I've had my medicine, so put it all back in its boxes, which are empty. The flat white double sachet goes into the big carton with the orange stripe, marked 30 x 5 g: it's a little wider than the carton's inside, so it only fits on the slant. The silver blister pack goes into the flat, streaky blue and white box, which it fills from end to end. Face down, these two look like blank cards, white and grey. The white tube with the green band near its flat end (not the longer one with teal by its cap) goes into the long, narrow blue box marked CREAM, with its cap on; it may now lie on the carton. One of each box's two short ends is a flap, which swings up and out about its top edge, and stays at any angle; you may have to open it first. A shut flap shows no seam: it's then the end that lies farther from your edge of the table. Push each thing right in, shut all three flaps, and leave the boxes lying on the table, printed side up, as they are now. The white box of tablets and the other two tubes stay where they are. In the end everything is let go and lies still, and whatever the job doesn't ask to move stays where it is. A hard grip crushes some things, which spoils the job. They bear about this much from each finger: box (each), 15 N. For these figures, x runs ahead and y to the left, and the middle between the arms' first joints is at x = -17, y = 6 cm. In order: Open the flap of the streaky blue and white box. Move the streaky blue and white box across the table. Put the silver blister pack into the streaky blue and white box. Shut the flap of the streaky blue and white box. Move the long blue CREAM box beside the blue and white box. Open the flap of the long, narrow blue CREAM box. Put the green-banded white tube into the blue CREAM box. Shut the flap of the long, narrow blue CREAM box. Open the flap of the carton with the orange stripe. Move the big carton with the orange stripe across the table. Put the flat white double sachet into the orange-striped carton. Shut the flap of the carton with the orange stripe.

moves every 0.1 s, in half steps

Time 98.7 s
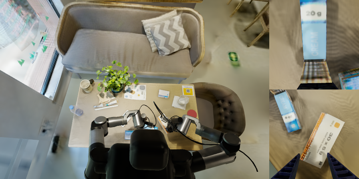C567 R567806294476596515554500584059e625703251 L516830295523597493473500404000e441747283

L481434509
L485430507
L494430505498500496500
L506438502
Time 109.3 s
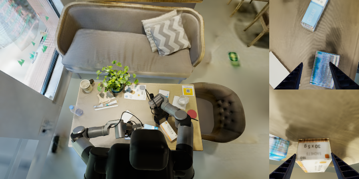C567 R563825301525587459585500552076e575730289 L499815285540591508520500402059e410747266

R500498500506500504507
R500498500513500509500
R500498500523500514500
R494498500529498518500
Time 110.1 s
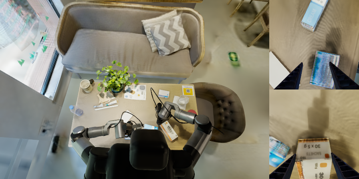C567 R563825303504600494586499551075e603721279 L499815285540591508520500402059e410747266

R494498498530498521500
R492498497530498521500
R494498498532498521500
R494498498532498521500
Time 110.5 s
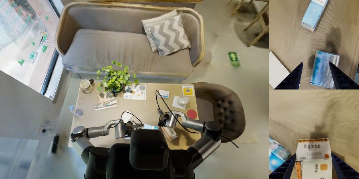C567 R563825304492598515586499552075e613718269 L499815285540591508520500402059e410747266

R494498496530500521500
R496498496528500520500
R496498496528500520500
R496498496530500521500
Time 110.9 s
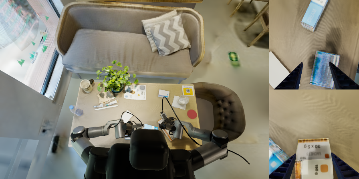C567 R562824304476588540585500552075e622718254 L499815285540591508520500402059e410747266

R496498496531500519500
R498500494531500519500
R500500496530500521500
R504502496528502520500
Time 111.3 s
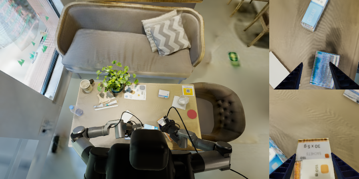C567 R561823304465574557585500553075e625722240 L499815285540591508520500402059e410747266

R506502498523502514500
R506502498517502509500
R508504501508502505514e490524451
R508504501502504502512
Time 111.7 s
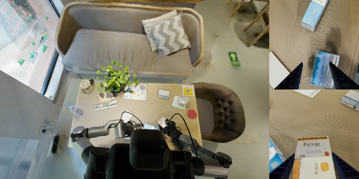C567 R561823304459563566585500552083e623729225 L499815285540591508520500402059e410747266

R504498504502502500507
hold
hold
hold
R502500502492500495500
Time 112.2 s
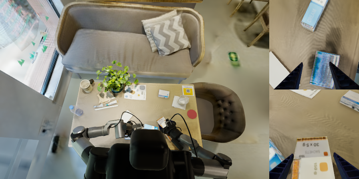C567 R561823304460563566585500552086e623730224 L499815285540591508520500402059e410747266

R502500502487500491500
R496498502479498486500
R494500498471498484500
R496496502469498481500
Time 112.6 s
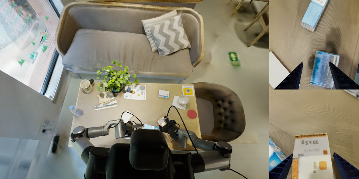C567 R562824303468579553586501551086e624722242 L499815285540591508520500402059e410747266

R496496502470498479500
R496496504470496479500
R494496504469498481500
R500498506471500482500
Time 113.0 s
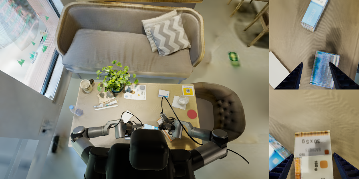C567 R562824302481593531586501551086e620717258 L499815285540591508520500402059e410747266

R500498506471498482500
R502498506470498479500
R499498508470500479500
R501500508472500480500
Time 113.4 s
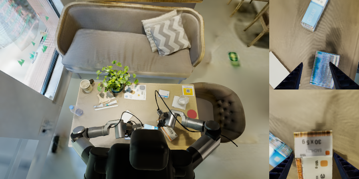C567 R562824302493599511586501552086e613718270 L499815285540591508520500402059e410747266

R504500506471500482500
R502500504469500481500
R502500506470500479500
R502500506470500479500
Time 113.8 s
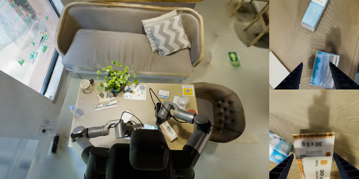C567 R562824301508599485585501553086e598722282 L499815285540591508520500402059e410747266

R506500504470502479500
R506500504470502479500
R504500504470502479500
R502500504475502482500
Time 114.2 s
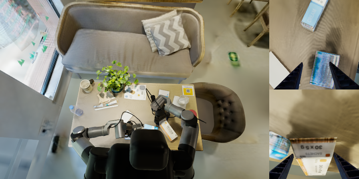C567 R563824301522591464585501553086e581727289 L499815285540591508520500402059e410747266

R504500504483502487500
R504500502493502493500
hold
hold
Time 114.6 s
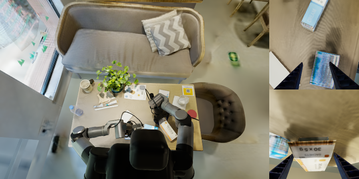C567 R563824301525588459585500552086e574729290 L499815285540591508520500402059e410747266

hold
R500500500500498500500
R496500502500496500500
R496500502500496500495
R498500500500498500495
R502500500500500500494
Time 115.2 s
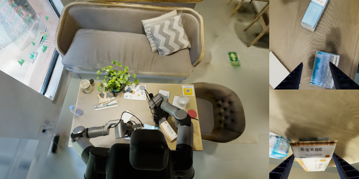C567 R562824301526587459585500553082e573729290 L499815285540591508520500402059e410747266

R500500500500500500494
R500500500500500500494
R500500500500500500494
R500500500500500500494
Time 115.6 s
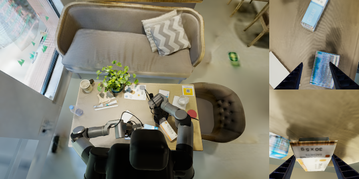C567 R563824301526587459585500553075e573729290 L499815285540591508520500402059e410747266

R500500500500500500494
R500500500500500500495
R500500500500500500495
R498498502506500504507
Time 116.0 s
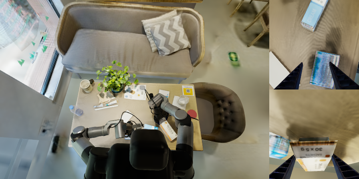C567 R563824302525588460585500553075e575729290 L499815285540591508520500402059e410747266

R498498502513500507500
R498498500523500514500
R496498498526498520500
R494496498528496522500
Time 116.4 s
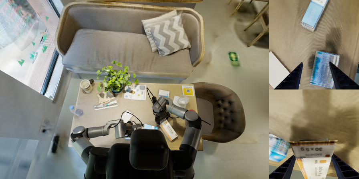C567 R563824303516596476585499553075e590724286 L499815285540591508520500402059e410747266

R492498495530498521500
R492498495530498521500
R495498494528498522500
R495498494528498522500
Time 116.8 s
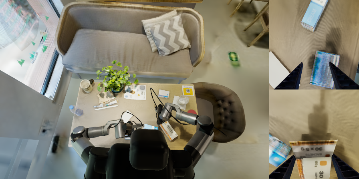C567 R562824303502600499585499553075e605720277 L499815285540591508520500402059e410747266

R495498494528500520500
R495498494528500520500
R495496494528500520500
R497498492528500520500
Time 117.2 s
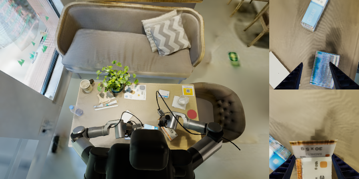C567 R562823304489598519585499553075e615717267 L499815285540591508520500402059e410747266

R495498492530498521500
R497498492528500520500
R497498492526500520500
R499500492528500520500
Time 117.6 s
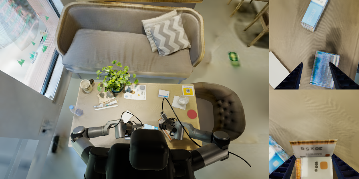C567 R561822305474586543584499554075e623717252 L499815285540591508520500402059e410747266

R499500492528500520500
R501500490528502520500
R503502492528502520500
R505504492521502516500
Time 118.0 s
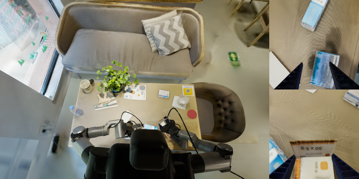C567 R560821304463572559584499554075e625722237 L499815285540591508520500402059e410747266

R506504495513502511500
R504502498508502505514
R504502498502502500512
R500500500500500500507
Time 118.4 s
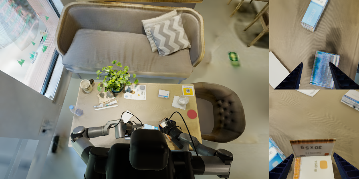C567 R561822303461566564585499553086e625726229 L499815285540591508520500402059e410747266

hold
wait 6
R504502494494500498508
R507504489487500493509
R510504479477500486506
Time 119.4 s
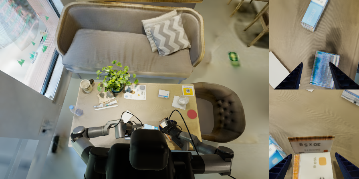C567 R563823302464573558585500553094e625722235 L499815285540591508520500402059e410747266

R512504473471498482500
R512502473472498480500
R512502473471498482500
R512504473469498481500
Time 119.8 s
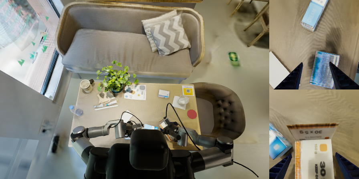C567 R567824295475588540585500553095e625715247 L499815285540591508520500402059e410747266

R516504475470500479500
R512502475471498482500
R512504473471498482500
R518506475469500481500
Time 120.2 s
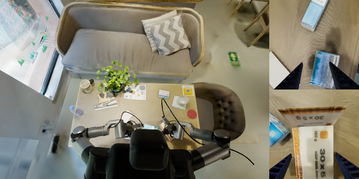C567 R570825289488598518585501553095e622713257 L499815285540591508520500402059e410747266

R516504477469500481500
R515502485477500484500
R509504487485498489500
R507504493493500493495e494512505
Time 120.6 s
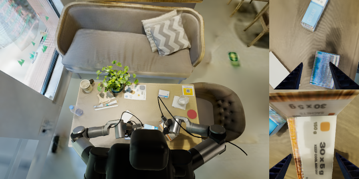C567 R572826286497600504585500553095e618715263 L499815285540591508520500402059e410747266

R500502496498500498495
R498500500500500500493
R498500498500500500493
R498500500500500500493
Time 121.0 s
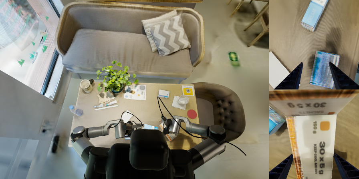C567 R573826285498600503585500553085e618716263 L499815285540591508520500402059e410747266

R498500500500500500493
R500500500500500500493
R500500498500500500493
R500500498500500500493
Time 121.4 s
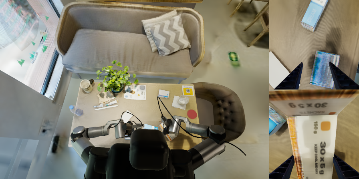C567 R573826285498600503585500553076e618716263 L499815285540591508520500402059e410747266

R500500500500500500493
R500500500500500500493
R500500500500500500495
R500500500500500500495
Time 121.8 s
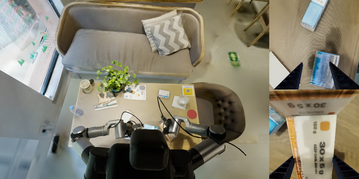C567 R573826285498600503585500553075e618715263 L499815285540591508520500402059e410747266

R500486500500500500506
R500472500
R500464504
R498464504
